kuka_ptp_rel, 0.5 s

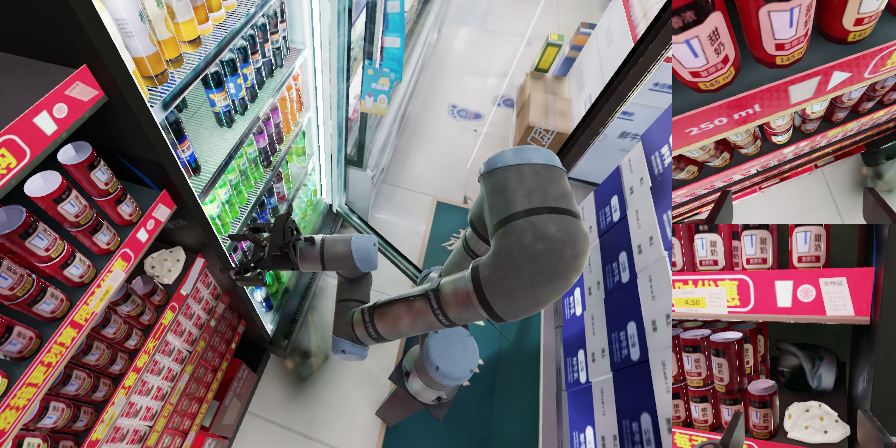R joints -57 -88 -144 44 91 0, 492 -136 1277, 82 56 -15, 56 -83 0, 77. L joints -43 -52 -110 -87 70 42, 368 364 1355, 48 1 -88, 1 -100 0, 88. Camera 76 3 1936, 35 -44 -83, -78 -63 0

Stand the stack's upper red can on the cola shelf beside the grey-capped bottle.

R: PTP_REL {A1 6.50, A2 -9.03, A3 7.41, A4 1.40, A5 -6.41, A6 0.98}
R: GRIP(77.4)
